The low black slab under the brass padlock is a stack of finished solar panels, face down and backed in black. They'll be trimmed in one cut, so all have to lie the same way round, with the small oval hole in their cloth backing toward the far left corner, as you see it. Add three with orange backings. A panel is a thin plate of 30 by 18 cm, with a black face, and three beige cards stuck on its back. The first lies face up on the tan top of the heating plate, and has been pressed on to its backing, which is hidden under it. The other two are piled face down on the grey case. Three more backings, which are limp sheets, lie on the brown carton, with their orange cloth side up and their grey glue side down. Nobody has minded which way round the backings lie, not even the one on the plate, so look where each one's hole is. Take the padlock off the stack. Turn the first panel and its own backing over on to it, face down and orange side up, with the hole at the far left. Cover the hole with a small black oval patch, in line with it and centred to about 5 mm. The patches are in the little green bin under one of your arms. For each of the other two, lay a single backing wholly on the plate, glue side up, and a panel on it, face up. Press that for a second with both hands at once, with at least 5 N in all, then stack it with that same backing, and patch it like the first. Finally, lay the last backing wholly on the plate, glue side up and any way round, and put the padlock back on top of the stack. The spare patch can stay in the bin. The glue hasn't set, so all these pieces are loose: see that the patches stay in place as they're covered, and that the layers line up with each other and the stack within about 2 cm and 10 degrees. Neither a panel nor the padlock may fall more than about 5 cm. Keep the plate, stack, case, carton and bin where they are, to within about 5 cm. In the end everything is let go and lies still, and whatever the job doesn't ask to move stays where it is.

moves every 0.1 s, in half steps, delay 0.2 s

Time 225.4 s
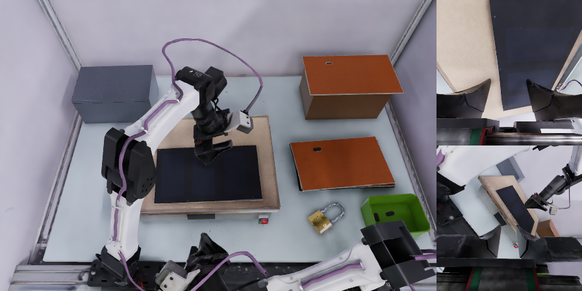C557 R483683301450519584555432548037 L489699370532594486502484401086

R509496504505504497500 L502508498
R507496504 L502508498
R504498503 L502508498
L502508498
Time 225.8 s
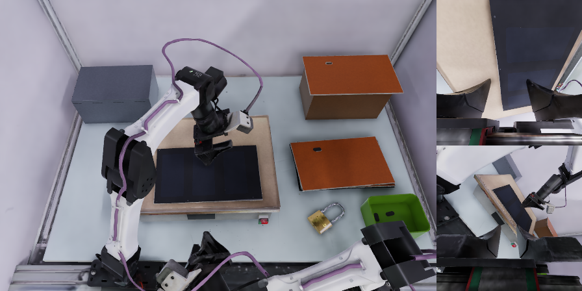C557 R484682302452517586556431545037 L489699370532594486502484401086

L502508498
L502502498
L502496498
L502496488
L502496480
L502496470
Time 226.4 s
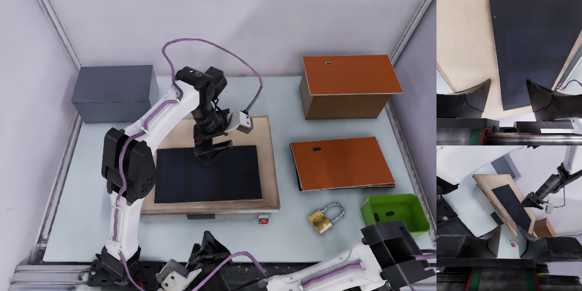C557 R484682302452517586556430545037 L489699370532594486502484401086

L502496460
L503496454
L503496444493500503500
L503494435491500502500
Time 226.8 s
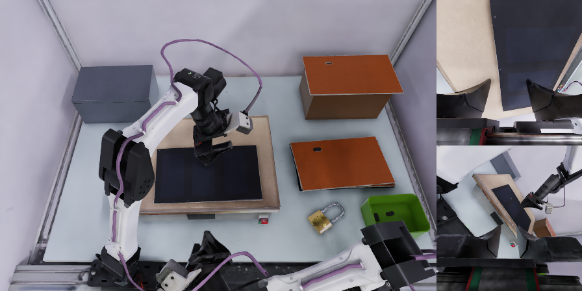C557 R484682302452517586556430545037 L489700370533594489502488401086

L505492425487500504500
L504492417483500503500
L504490409479502502500
L504488401477502502500
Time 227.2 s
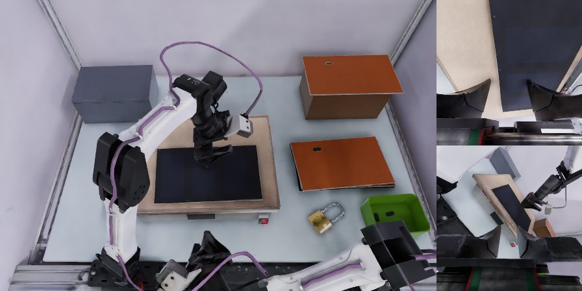C557 R484682302452517586556430545037 L489700369532594495502493400086

L503488393475502501500
L501488392475502501500
L501488396475502501500
L498488408475500501500
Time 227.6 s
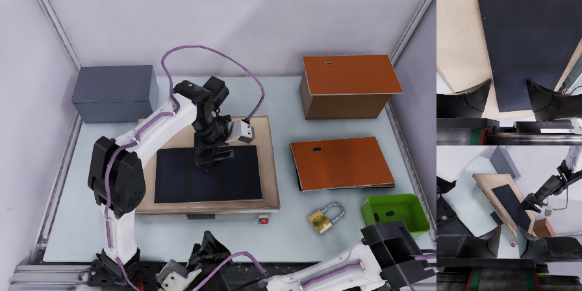C557 R484682302452517586556430545037 L490701365532595496502495400086

L498488408475500501500
L498488408475500503500
L497488404473500503500
L497490402473502503500
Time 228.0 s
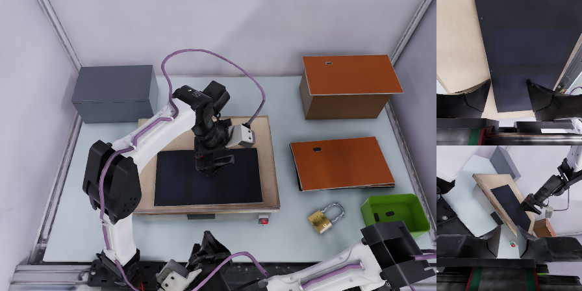C557 R484682302452517586556430545037 L490700362533594497502496400086

L495488401473502503500
L496490399473502503500
L495490403471502504500
L493490411473500503500
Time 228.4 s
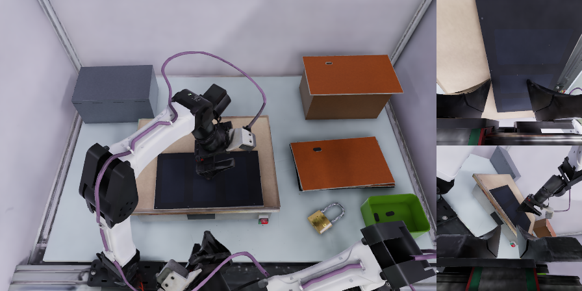C557 R484682302452517586556430545037 L491700359533594497502496400086

L492490417473500503500
L492488419473500503500
L492490419471500502500
L492490421471502504500
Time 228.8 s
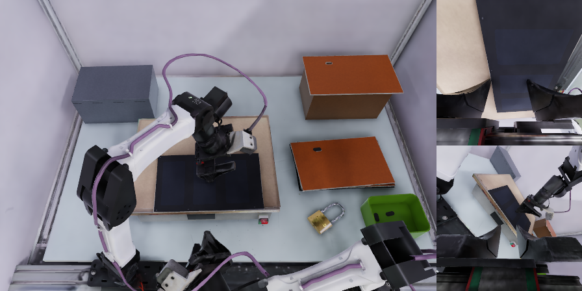C557 R484682302452517586556430545037 L491700358533594497502496400086

L492488421473502505500
L492488421473502505500
L492488421473502503500
L492488419473502503500
L492488417471502504500
L493488415471502504500
L493488413473502505500
L493488413473502505500
L493488413471502504500
L491486414473502503500
L490486418473500503500
L490488418473502503500
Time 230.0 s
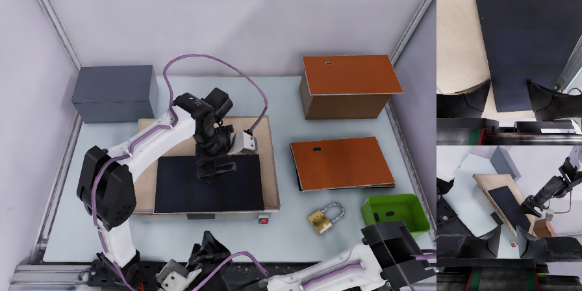C557 R484682302452517586556430545037 L491700357533594497502496400086

L490488418473502503500
L490488420473502503500
L490486420473502503500
L490486418473502503500
L490486416473502503500
L491486414473502503500
L491486413473502503500
L490484416473502503500
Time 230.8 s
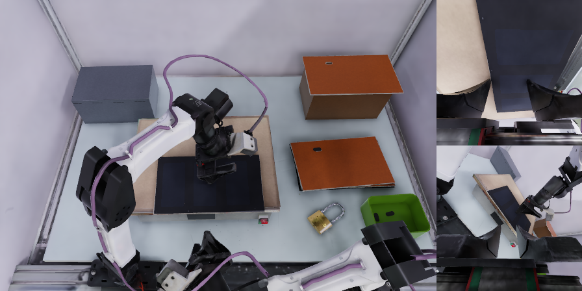C557 R484682302452517586556430545037 L491700357533594497502496400086

L490486418473502503500
L489484422473502503500
L489484422473502503500
L489484422473500503500
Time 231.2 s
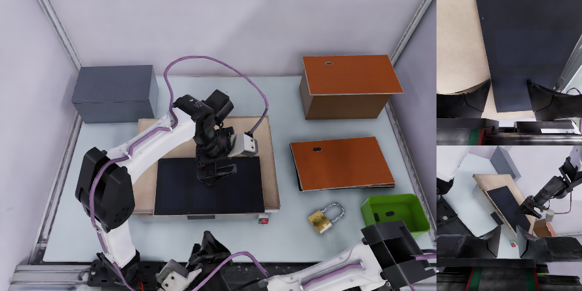C557 R484682302452517586556430545037 L491700356533594496502495400086

L489484422473502503500
L489484422473502503500
L489484422473502503500
L490484420473500503500
L490484418473500503500
L488484416473502503500
L489482414473502503500
L488482418475502503500
L487482422475502503500
L488482426475502503500
L488482428477502502500
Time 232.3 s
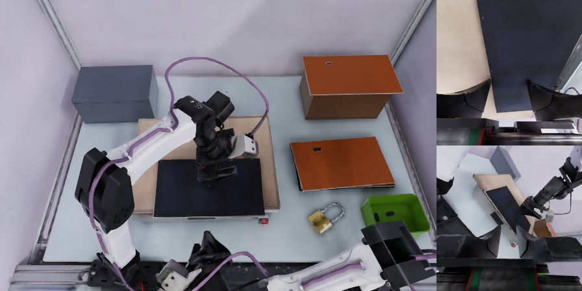C557 R484682302452517586556430545037 L492701354533594495502494400086

L488482428477502502500
L487484432477502502500
L486486448481500502500
L486488479491498502500
